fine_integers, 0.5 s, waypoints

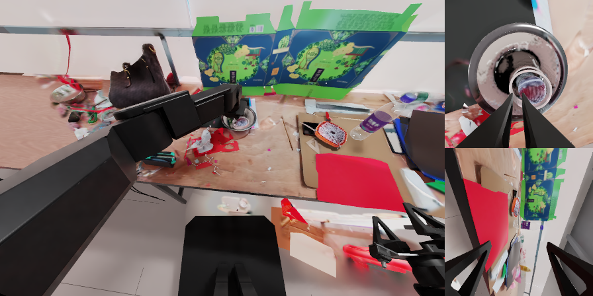R 250 -415 141, 97 -7 -24, 24 -2 97, 95. L 670 -24 66, 18 -18 -97, -33 -94 11, 15. Base. Camera 216 28 566, 50 2 -86, 0 -100 -2
24982,-41523,14142,14269,13193,10430,9532,66978,-2363,6555,29403,-4817,3164,1460,0,0,0

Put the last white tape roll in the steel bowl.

24978,-41543,14129,14257,13202,10414,9622,63588,3558,14023,28975,-4319,7713,5021,0,0,-9
